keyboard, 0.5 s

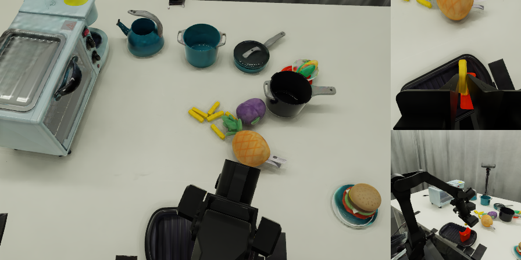R 67 654 166, 15 92 35, 91 2 -42, 10. Camera 769, 0 87 49, 100 0 0

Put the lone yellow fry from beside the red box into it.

> f6 s28 k1 q3 x3
